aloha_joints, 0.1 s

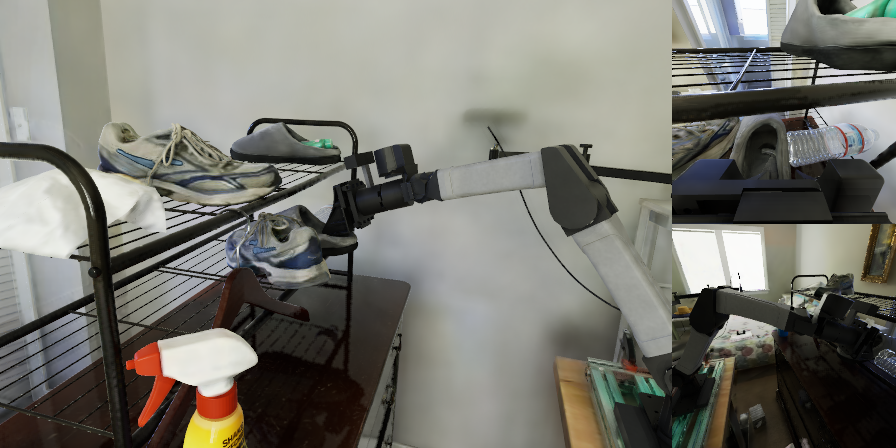R joints -20 128 112 -4 -13 -4, 620 -187 183, 93 -10 -34, -11 -99 -1, 40. Camera 286 677 453, 34 -90 -27, -93 -36 3
[-0.348, 2.240, 1.956, -0.071, -0.230, -0.077, 0.54]

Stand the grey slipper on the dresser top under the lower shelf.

[-0.350, 2.238, 1.953, -0.074, -0.226, -0.079, 0.54]
